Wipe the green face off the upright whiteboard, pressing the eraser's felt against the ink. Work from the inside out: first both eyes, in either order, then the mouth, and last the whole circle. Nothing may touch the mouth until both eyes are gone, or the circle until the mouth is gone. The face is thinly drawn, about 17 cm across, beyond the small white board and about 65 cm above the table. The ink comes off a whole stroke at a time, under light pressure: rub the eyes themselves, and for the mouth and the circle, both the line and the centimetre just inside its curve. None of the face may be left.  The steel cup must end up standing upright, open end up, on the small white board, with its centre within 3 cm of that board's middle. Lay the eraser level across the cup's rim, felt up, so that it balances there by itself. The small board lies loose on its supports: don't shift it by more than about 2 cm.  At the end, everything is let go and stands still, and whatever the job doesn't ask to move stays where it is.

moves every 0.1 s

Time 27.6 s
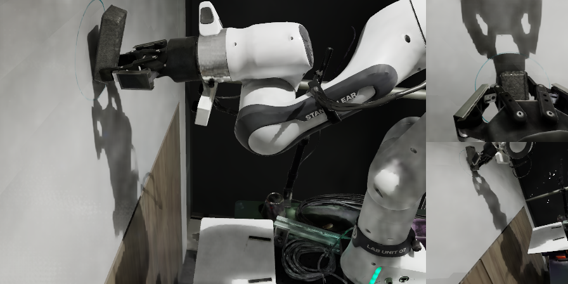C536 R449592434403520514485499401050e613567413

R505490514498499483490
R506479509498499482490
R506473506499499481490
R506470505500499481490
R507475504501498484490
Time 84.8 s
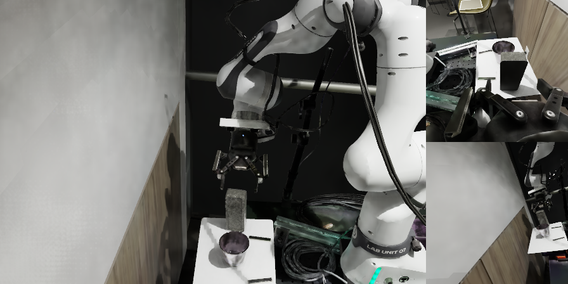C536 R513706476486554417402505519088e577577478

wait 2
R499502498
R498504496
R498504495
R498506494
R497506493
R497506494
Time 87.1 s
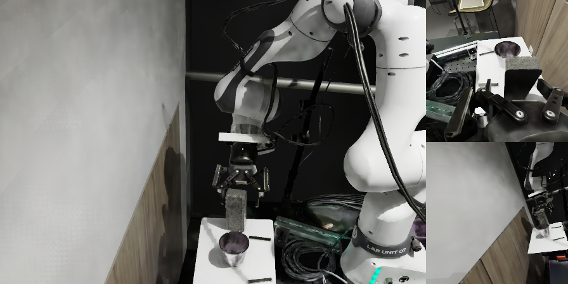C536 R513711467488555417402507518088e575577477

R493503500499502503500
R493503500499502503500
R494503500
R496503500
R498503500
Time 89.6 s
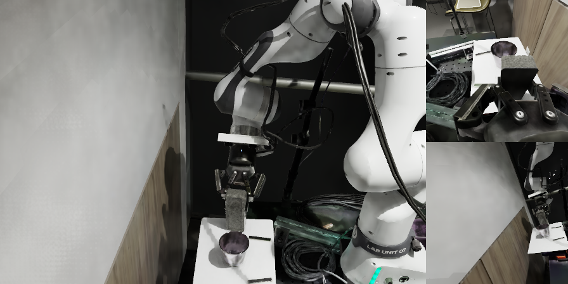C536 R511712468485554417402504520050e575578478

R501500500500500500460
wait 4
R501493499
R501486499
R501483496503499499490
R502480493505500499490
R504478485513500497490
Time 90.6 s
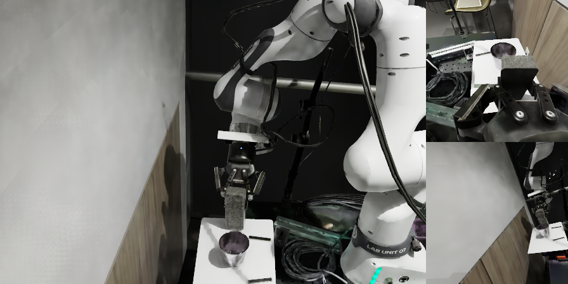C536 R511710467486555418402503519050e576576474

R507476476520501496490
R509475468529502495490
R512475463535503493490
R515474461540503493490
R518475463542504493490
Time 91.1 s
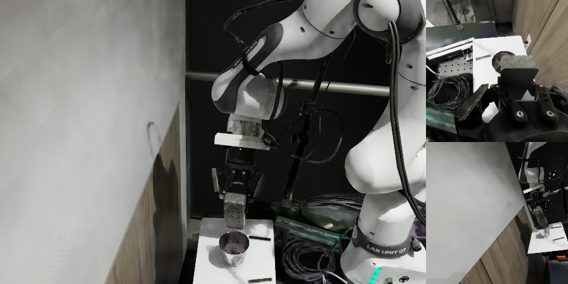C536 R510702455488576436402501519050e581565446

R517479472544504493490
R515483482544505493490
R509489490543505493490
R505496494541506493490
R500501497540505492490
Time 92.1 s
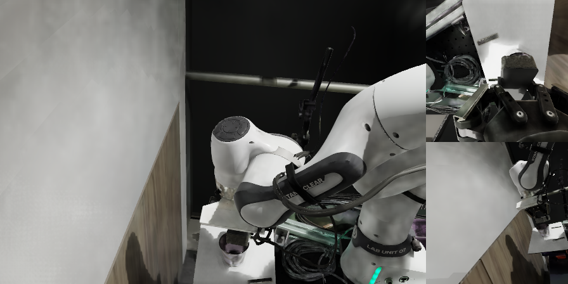C536 R513704441510597523403504525050e599577386

R485500496531502493490
R486499496527502493490
R487498498520502494490
R488498499515502496490
R488501499509501498490
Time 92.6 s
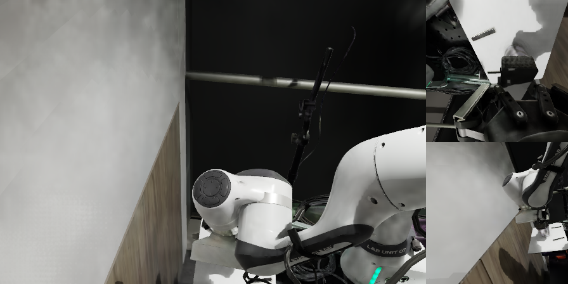C536 R512707440518586548404505528050e596588374

R489505498505501500490
R490503497
R490501496
R488498494
R488497494
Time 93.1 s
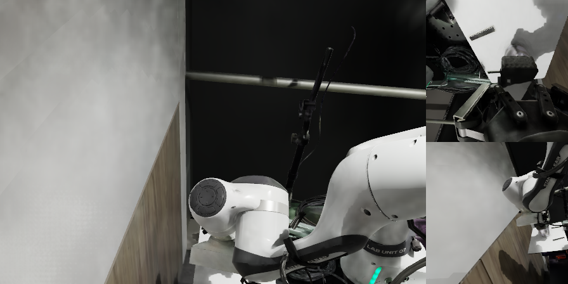C536 R512709441520584550405505529050e594590372

R488497493
R488497493
R490497494
R493498497
R497499499
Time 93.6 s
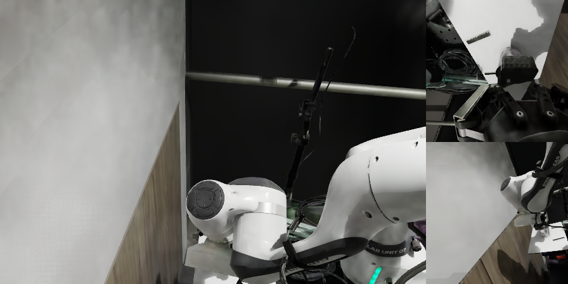C536 R509708439518584551404503529050e594591371

hold
hold
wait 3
R501503499
R501506499
R500507499
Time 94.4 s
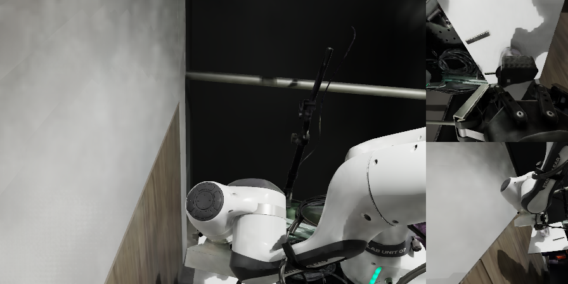C536 R509709440519584551404503529050e593591371

R500508499
R498507499
R497507500
R496507500
R496507500
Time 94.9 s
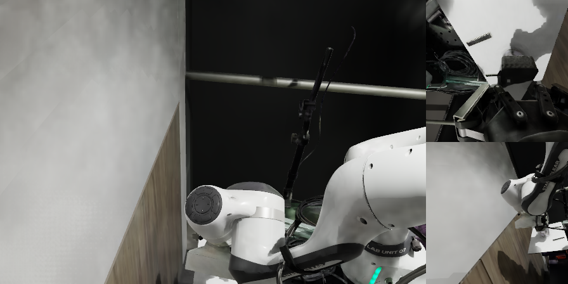C536 R510711439520584551405505530050e592592370

R497509500
R500500500500500500490
hold
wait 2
R500500500500500500538
R500500500500500500538
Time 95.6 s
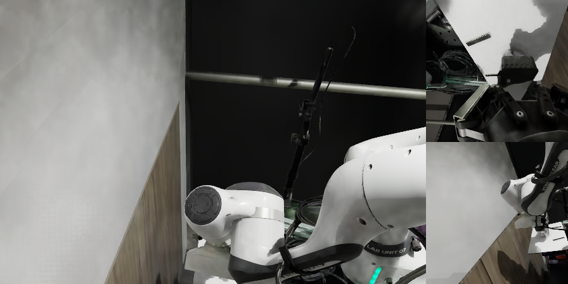C536 R510711439520584551405504530055e592592370

R500500500500500500538
R500500500500500500529
R500500500500500500520
R500500500500500500510
hold
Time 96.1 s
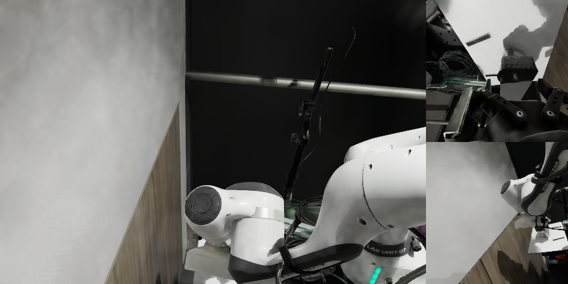C536 R510711439520584551405504530088e592592370

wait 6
R499492496
R497484493
R495466486
R493450481
R494442480
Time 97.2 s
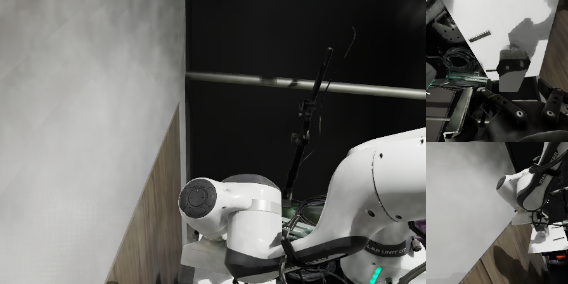C536 R508702437521583551405505530088e595591371

R495441481
R498453486
R499464491
R501479496
R502488499
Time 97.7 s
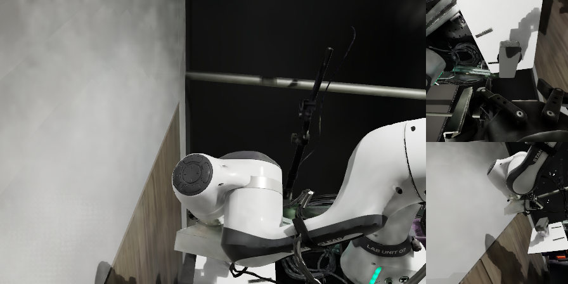C536 R506688432520584550405505530088e602588374

R503493500
R503494500
R503494500
R502495500
R501496500
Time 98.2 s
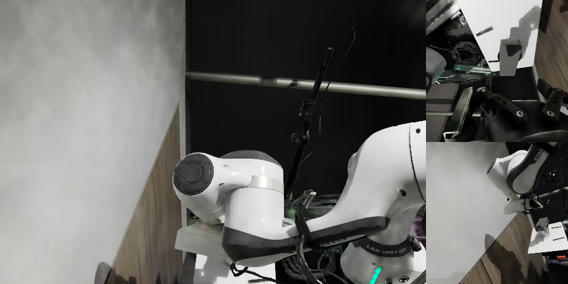C536 R507687432520584551405504531088e603589373

R501498500
hold
hold
R501502501
R501502501
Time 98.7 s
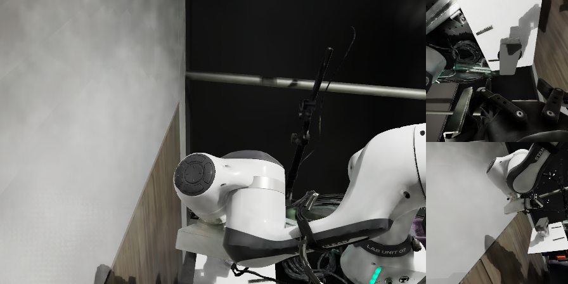C536 R507686432520583552405504530088e604590373

R501502501
R501502501
hold
hold
hold
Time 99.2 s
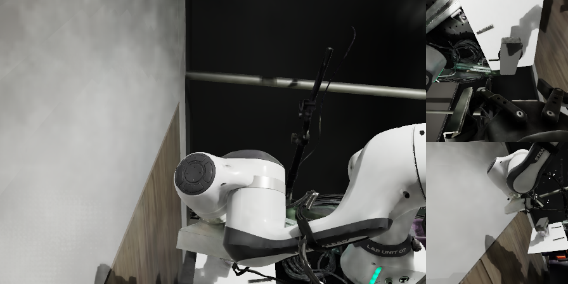C536 R507686433520583552405505530088e604590373

R499501499
R499501499
R499501499
R499501499
hold
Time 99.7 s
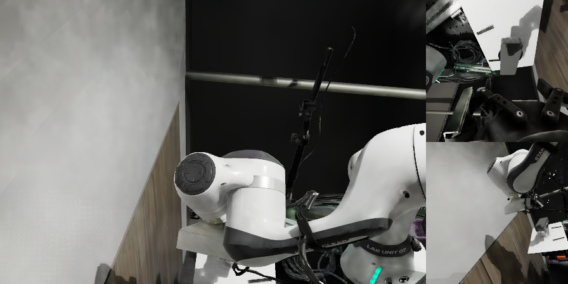C536 R507686432520583551405505530088e604590373

hold
hold
hold
hold
hold
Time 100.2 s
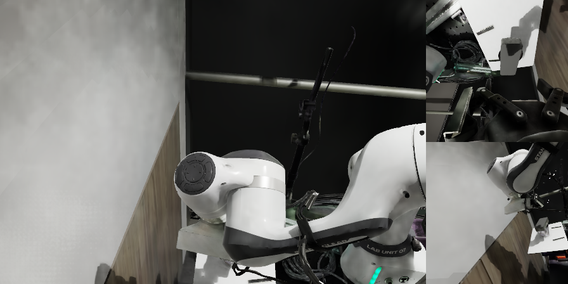C536 R507687432520583551405505530088e604590373

done
